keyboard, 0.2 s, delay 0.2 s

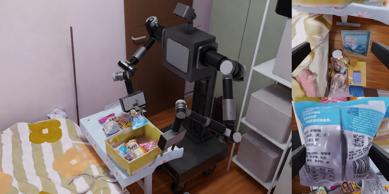R -54 1123 1402, 21 95 -22, -88 9 -47, 66. L 117 1128 1115, -18 98 11, 77 7 63, 76. Camera 1316, 0 56 83, 100 0 0

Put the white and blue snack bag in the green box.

R> d5 f50 s6 k1 q1 x2 L> x1
